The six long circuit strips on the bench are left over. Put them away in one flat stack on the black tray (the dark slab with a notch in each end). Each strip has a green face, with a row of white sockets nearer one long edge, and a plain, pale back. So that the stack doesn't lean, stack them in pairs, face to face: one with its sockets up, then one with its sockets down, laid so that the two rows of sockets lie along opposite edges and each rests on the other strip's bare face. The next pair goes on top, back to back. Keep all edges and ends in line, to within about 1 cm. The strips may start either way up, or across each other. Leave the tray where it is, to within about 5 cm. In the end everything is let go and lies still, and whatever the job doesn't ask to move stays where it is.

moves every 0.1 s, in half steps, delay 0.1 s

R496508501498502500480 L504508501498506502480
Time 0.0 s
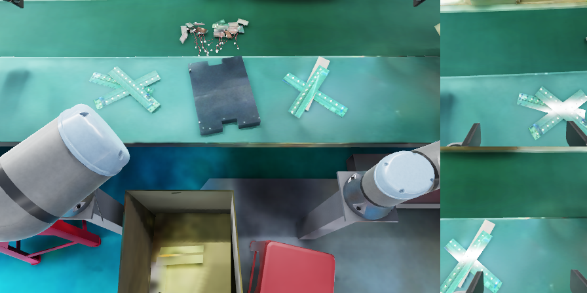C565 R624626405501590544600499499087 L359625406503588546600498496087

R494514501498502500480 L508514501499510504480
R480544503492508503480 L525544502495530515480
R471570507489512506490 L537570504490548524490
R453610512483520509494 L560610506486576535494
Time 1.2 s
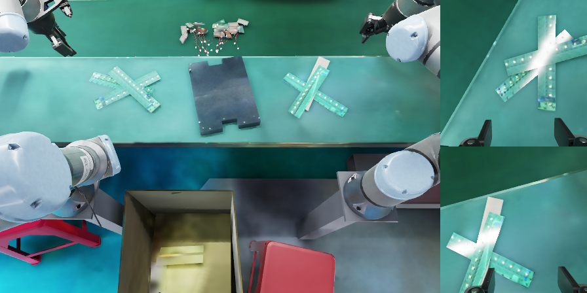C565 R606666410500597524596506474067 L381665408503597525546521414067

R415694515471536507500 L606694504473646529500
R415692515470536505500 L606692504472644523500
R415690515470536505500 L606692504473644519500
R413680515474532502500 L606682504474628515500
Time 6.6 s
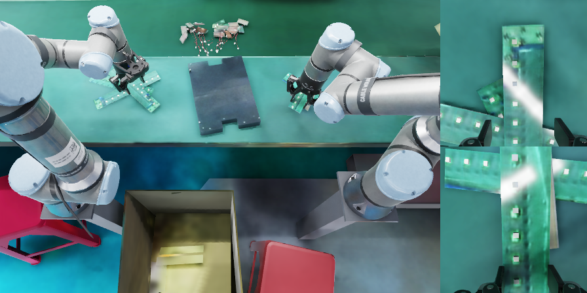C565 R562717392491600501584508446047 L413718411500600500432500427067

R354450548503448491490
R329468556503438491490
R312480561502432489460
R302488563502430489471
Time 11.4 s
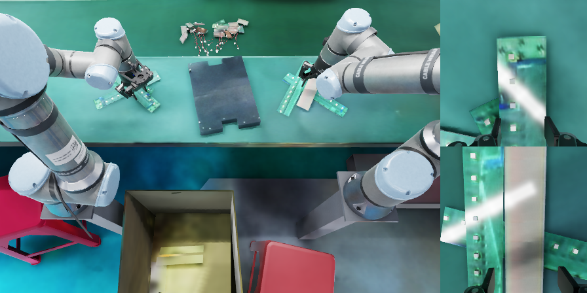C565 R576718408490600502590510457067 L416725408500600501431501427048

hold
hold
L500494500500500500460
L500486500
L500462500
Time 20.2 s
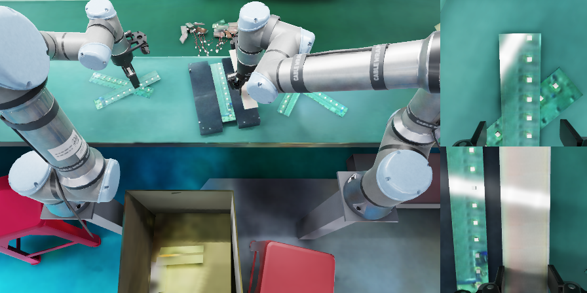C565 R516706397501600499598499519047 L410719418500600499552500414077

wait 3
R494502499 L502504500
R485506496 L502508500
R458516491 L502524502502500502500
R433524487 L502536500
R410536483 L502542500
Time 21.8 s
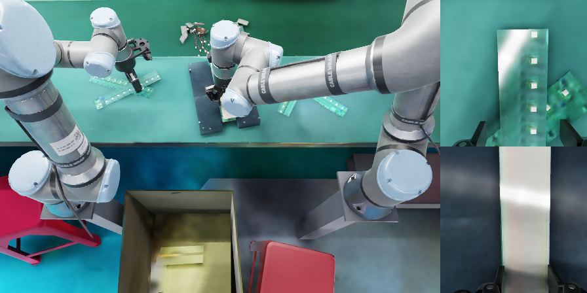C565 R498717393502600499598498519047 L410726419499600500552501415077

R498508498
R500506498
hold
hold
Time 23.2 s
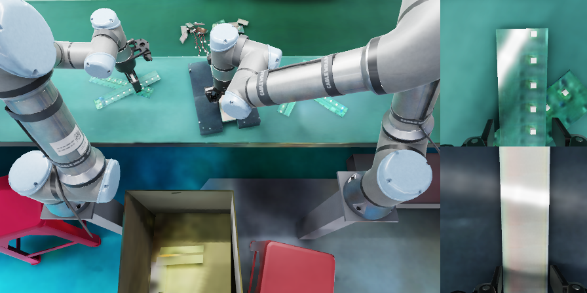C565 R498719393502600499598498519061 L410726419499600501552501415055

R498498500500500502509 L500500500500500500495
hold
hold
hold
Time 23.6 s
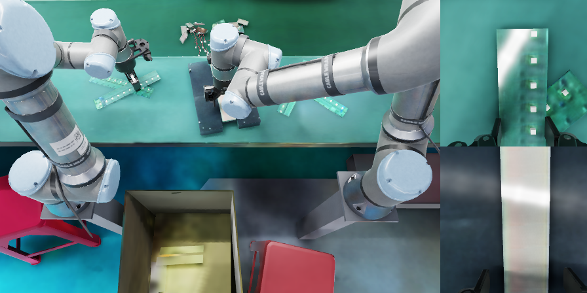C565 R497719393501600499598499518077 L410726419499600501552501415048

hold
hold
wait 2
R500494500 L500496500500500500460
R500488500 L500490502
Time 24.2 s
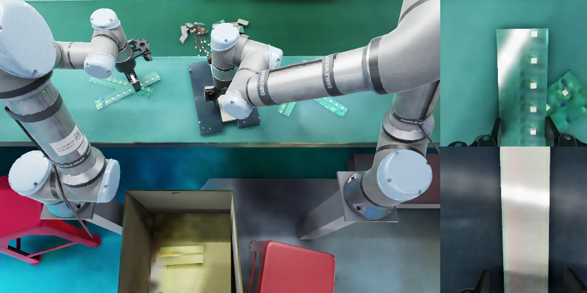C565 R497719393501600499598499518077 L410726418499600501552501415048

R504468501500494500500 L500472502
R507448503500490500500 L500454502
R524438508500468500500 L502432502
R541434513500448500500 L504414501
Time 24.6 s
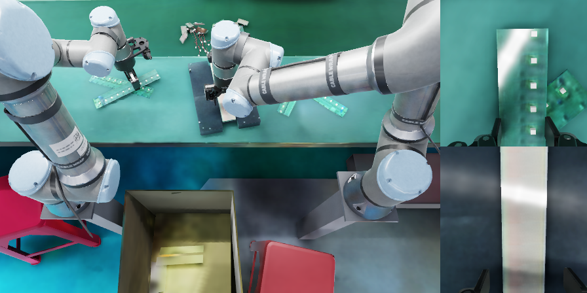C565 R498716393501600499598499521077 L410724419499600501552501415048

R568450519500416500500 L518410499500490500490
R590466525500390500500 L532410497500482500490
R609484530500368500500 L562424493500466498490
R619496532500354500500 L586440491500454498490
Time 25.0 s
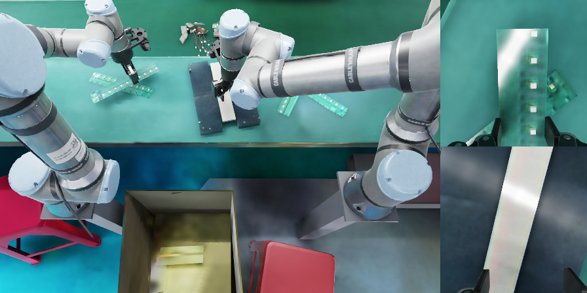C565 R505709395501600499587499549077 L411714419499600501555501416048

R625504533500346500500 L612456489497440496490
R628506535500342500500 L630468488497430496490
R630508534500338500500 L642476488497424496490
R632510536500336500500 L648482487495420495490
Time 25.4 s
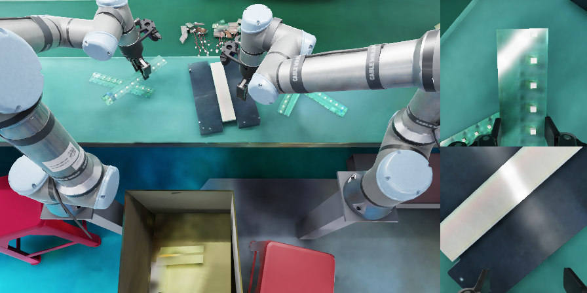C565 R519709399501600500543500590077 L423707417500600500572500431048

R636510535500334500500 L652484486495418497490
R638510537500330500500 L652486486495418495490
R640512537500328500500 L653486484495418497490
R643514538500328500500 L653488484495418497490
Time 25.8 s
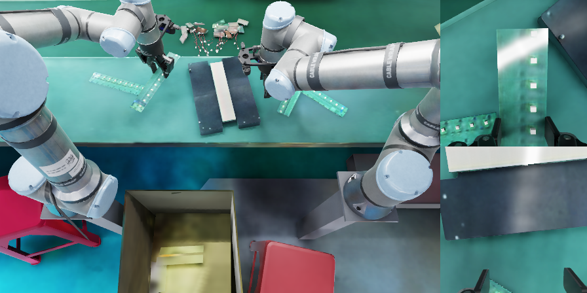C565 R534710403501600500482500598077 L441705416502600499591497459048

R642524536500342500500 L651488484493418497490
R640534537500356500500 L651488484493420497490
R629544532500386500500 L638488486493426497490
R613552529500416500500 L624490487493434497490
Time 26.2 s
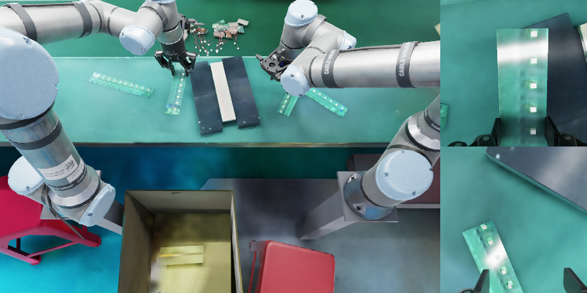C565 R547712406500600501435500576077 L457704415504600498599496488048

R585546522500446500500 L596492490496450499490
R559538514500470500500 L570494492496464499490
R536526508500484500500 L544498494498478500490
R519516505500494500500 L526498496498486500490
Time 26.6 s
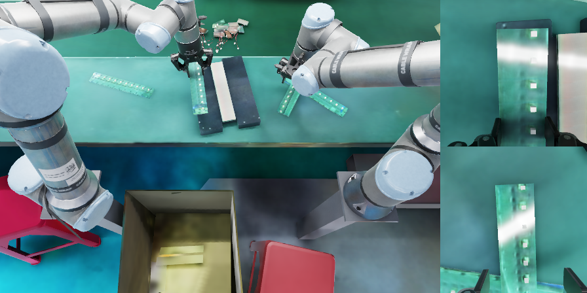C565 R560718410500600501413499549077 L472703413506600497599495516048

R511510502 L514500498500494500490
R504506501 L508500499
R502504500
hold
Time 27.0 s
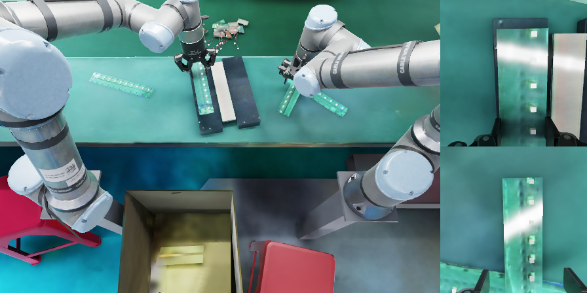C565 R562719410500600501412499547077 L474702413506600496598495520048

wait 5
R500504498 L506504501
R498510498 L513508504
R497524496 L540520509498500502490
R495538493 L563532513
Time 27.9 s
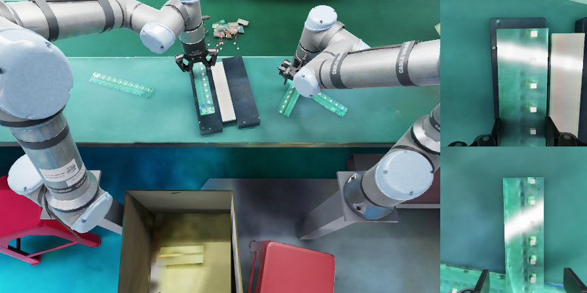C565 R562720410500600501412500547077 L475703413506600497598495519048

R495542493 L586546518499500504490
R495542495500498500500 L601558521
R497534496 L593564519
R498524498 L578566517499500504490
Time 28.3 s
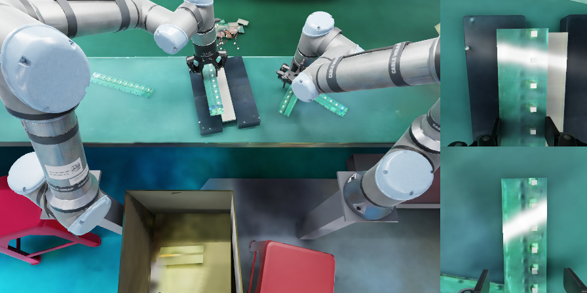C565 R562724409500600501412500547077 L484708415505600496598496519048

R500516498 L553560511
R500508498 L532552507
R500504498 L517538503
L508526501
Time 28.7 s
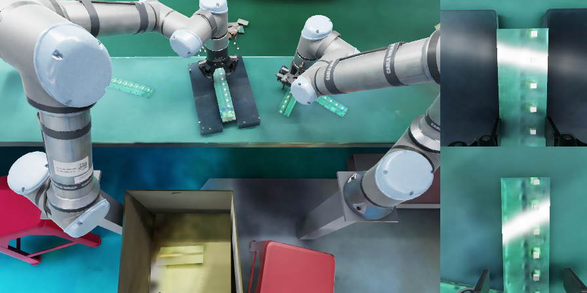C565 R561727409500600501412500547077 L492715417504600496598497519048

L502516502
L500508500
L500504500
hold
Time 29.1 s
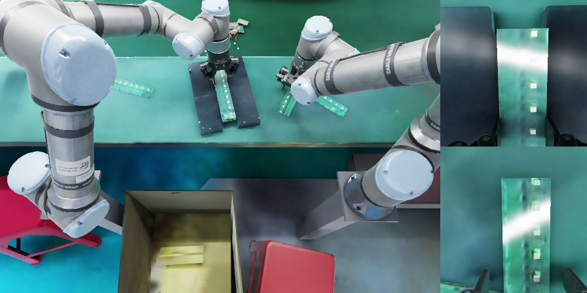C565 R561727409500600501411500546077 L493717417503600496598498519048

hold
R500500502500500500466 L498502500500500500529
R500500502500500500466 L498502500500500500529
R500500502500500500466 L498502500500500500529
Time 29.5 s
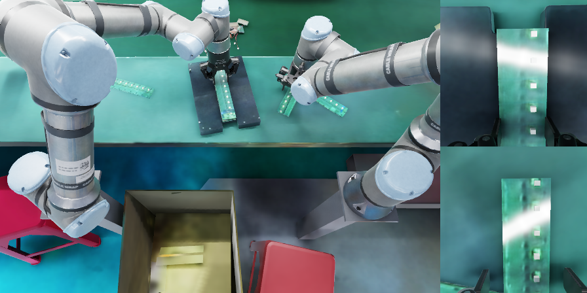C565 R561727409500600501411500546077 L493718417503600496598498519048

L498502500500500500529
R500500502500500500480 L500500500500500500524
R498500500500500500495 L500500500500500500509
hold
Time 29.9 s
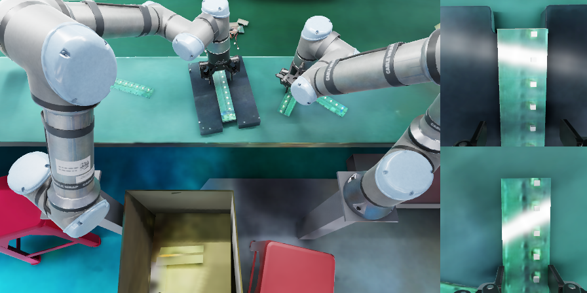C565 R561727409500600501411500546047 L493718417503600496598498519077

hold
hold
R500492500500500500460 L500494500500500500491
R500486500 L500490500500500500491
R500458500 L500472500500500500491
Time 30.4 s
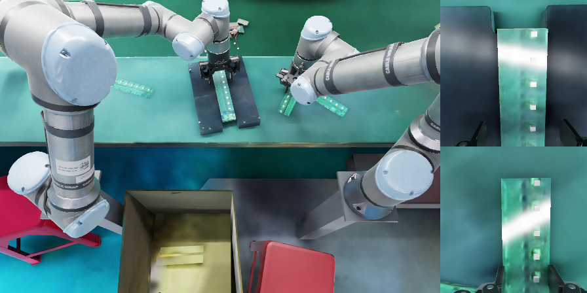C565 R561727409500600501411500546047 L493718417503600496598498519077

R500434500 L500452500502500498490
R494400499499508504490 L499424496504498487500
R487372496496516511490 L496404490506498477500
R468356491490540522490 L494388479513498455500
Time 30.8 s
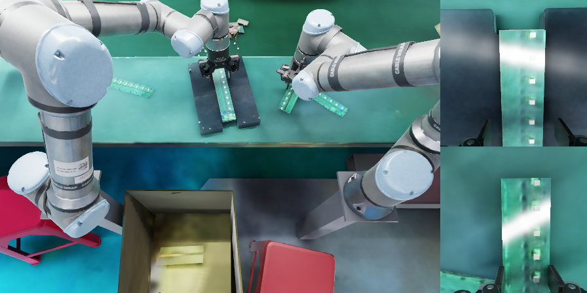C565 R561720409500600500412500547047 L492713416505600496598496520067

R453346486484562535490 L491380471518496438500
R431344477472590548490 L487372462523496419500
R414344472461610557490 L484368454526496404500
R403344468446624562490 L481364448529496396500
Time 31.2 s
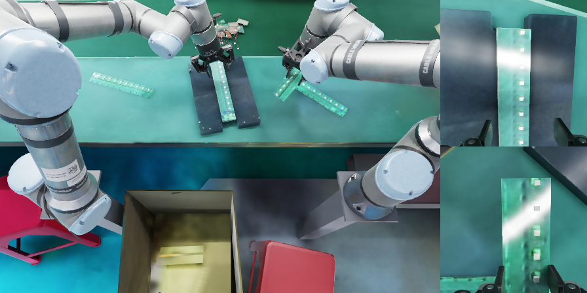C565 R556703407486599496426493566047 L491700414528596502594472520066

R395344467434630564490 L478362445530496391500
R391344468422628564490 L478362443530496391500
R389346466411624562490 L478364443528496394500
R382356466399618560490 L478372445527496400500
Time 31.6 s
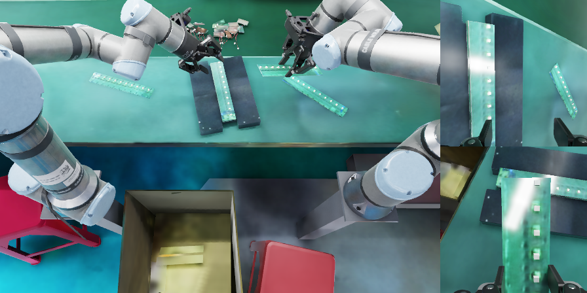C565 R543685403456589487472500596047 L489685408566574513572432517066

R378364462390610558490 L477380447524496406500
R371382459384598555490 L477392451522498417500
R367398456377588552490 L480406453520500426500
R366412454374574548490 L480416457517500434500
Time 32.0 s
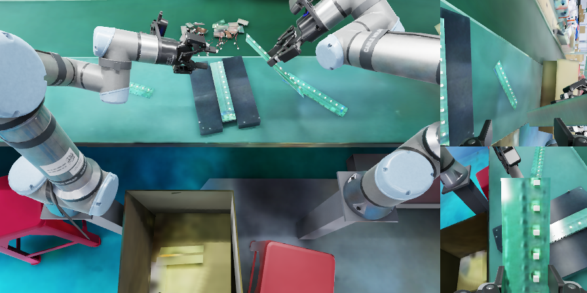C565 R528668400428567482513539591047 L487670403589540522539408510066

R364420451372564546490 L483426458516500438500
R365428448370554545490 L483432462514500443500
R365430446367546543490 L486438464513500447500
R375438448375538540490 L486446468512502453500
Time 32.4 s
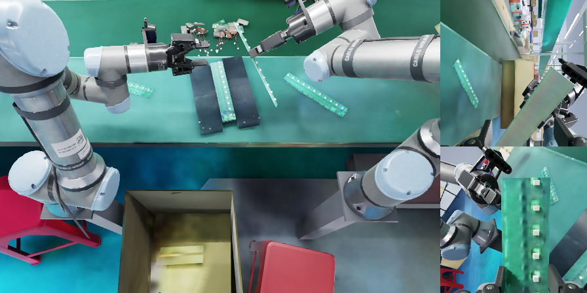C565 R514660396413544479524576561047 L485660399596513524513401503066

R384442449379530539490 L489452471511502458500
R403452454398522534490 L490466477509502468500
R422460461416516529490 L493476483506502477500
R446472467437510521490 L496486489504502485500
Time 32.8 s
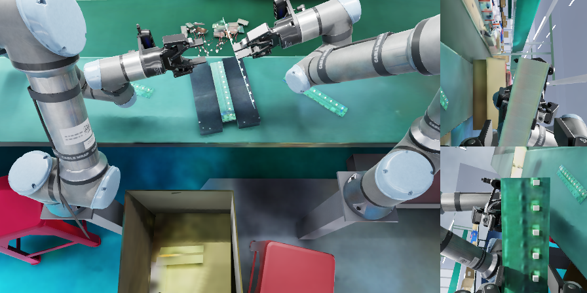C565 R502654393406524478518595526047 L483654396597495524495400499066

R465482476456506516490 L499492492503500491500
R483492485475502508490 L499494496
R492496491489502504490
R497498496
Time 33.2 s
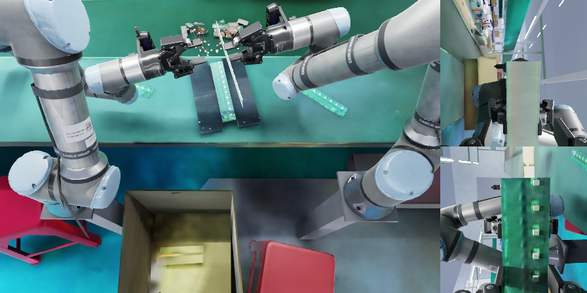C565 R497651390403512477512599504047 L483653395597490524490401497066

hold
hold
hold
hold
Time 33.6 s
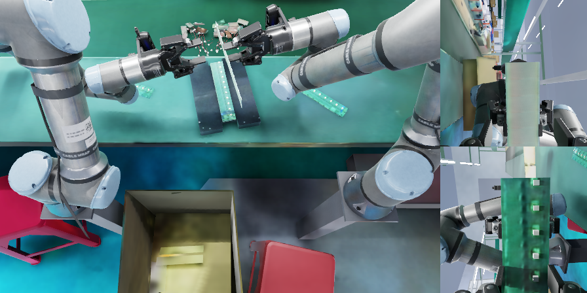C565 R496651389403511477511599502047 L483652395596489524490401497066

hold
hold
hold
hold
hold
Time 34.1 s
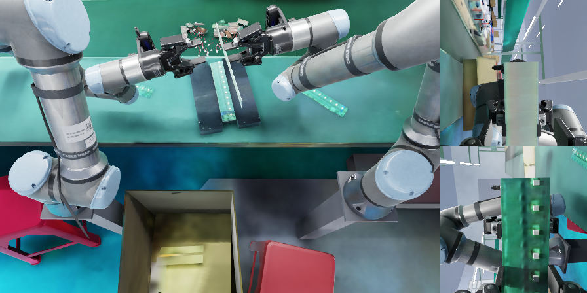C565 R497651389403512477511599502047 L483652395596489524490401497066

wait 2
L504500501
L511498502
L530496509
L547494514
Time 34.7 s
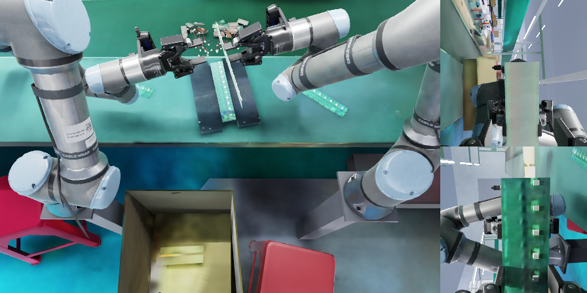C565 R497651389403512477511599503047 L484652395596489524490401497066

L562492518
L570492518
L566494517
L557494514
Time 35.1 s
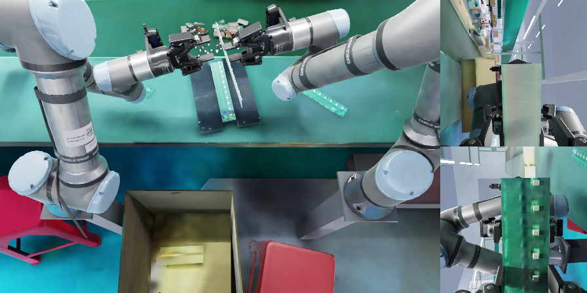C565 R497651389403511477511599503047 L490651396596489524490401497066

L541498511
L528500507
L517500505
L511502502
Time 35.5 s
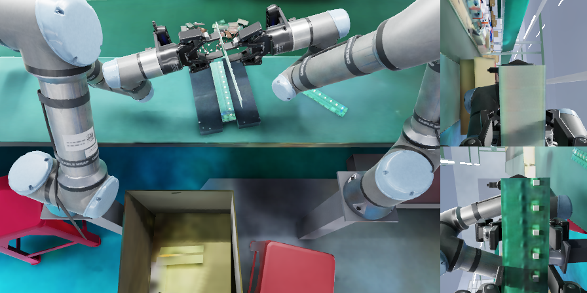C565 R497651389403511477511599503047 L496650398596489524490401497066

L506502501
L502502502
hold
hold
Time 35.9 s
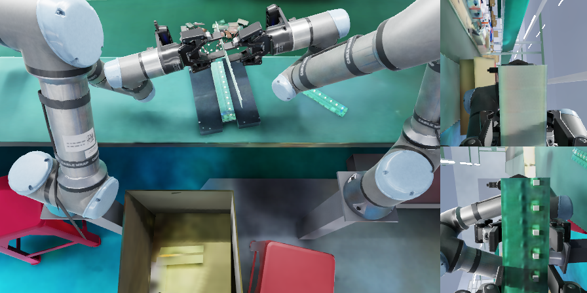C565 R497651389403511477511599503047 L496650398596489524490401497066

hold
L500502500498500500477
L500502500498500500477
L500500500498500500477
hold
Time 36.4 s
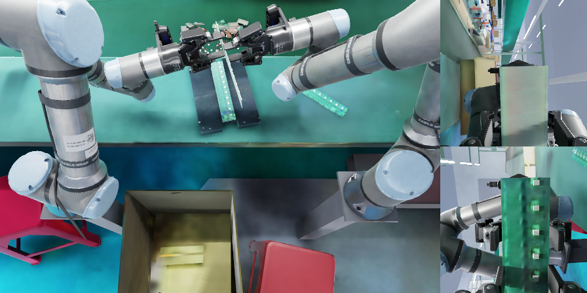C565 R497651389403511477511599503047 L497651398596489524490401497060

L500500500500500500491
hold
hold
hold
R500500500500500500530 L500500498500500500460
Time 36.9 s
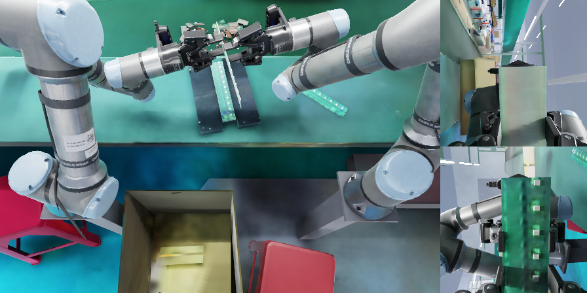C565 R497651389403512477511599502047 L496651398596489524490401498048

R500500500500500500530
R500500500500500500530
R500500500500500500530
R500500500498500500523
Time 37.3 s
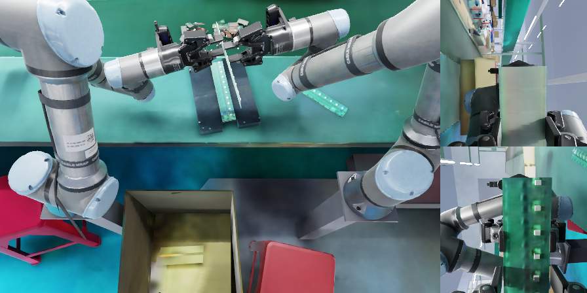C565 R497651389403511477511599503061 L496651398596490524490401498048

R500500500498500500509
hold
hold
hold
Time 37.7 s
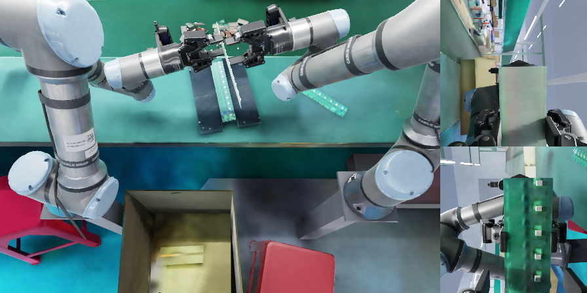C565 R497651389403511477511599502077 L496651398596490524490401498048

hold
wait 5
R513498504
R527498505
R559498514504498497500
